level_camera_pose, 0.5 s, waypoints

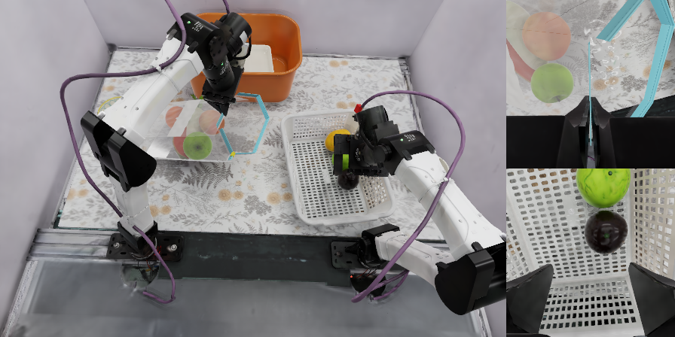R 278 726 371, -2 90 43, 100 3 -1, 82. L -58 610 481, 14 95 29, 94 -4 -33, 1. Camera 853, 2 89 46, 100 -2 0
R570681343498590543600503499082 L486652370514595529594496467001

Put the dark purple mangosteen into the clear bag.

R572683340500592539600500499082 L486652370514595529594496467000
